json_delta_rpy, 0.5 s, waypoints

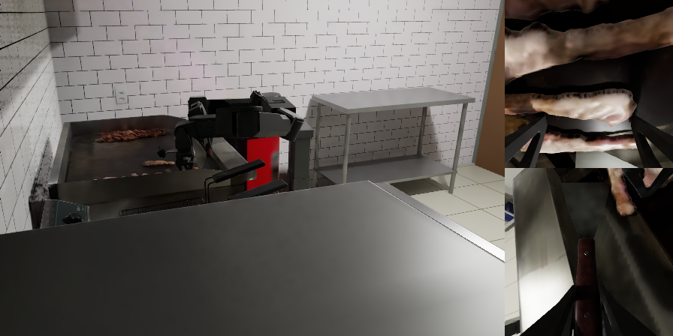R 441 148 423, -23 67 -71, 90 -13 -42, 24. L 532 316 378, -7 0 -100, -6 -100 1, 88. Base. Camera 517 1983 995, -14 -93 -34, -99 14 0

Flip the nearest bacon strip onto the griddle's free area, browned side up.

{"right": {"position": {"x": 1.0, "y": 0.2, "z": 2.5}, "rotation": {"roll": 0.2, "pitch": -0.4, "yaw": 0.4}, "grip": 0.00}, "left": {"position": {"x": -8.7, "y": 13.4, "z": -0.1}, "rotation": {"roll": 0.7, "pitch": -0.2, "yaw": 11.4}, "grip": 0.71}}
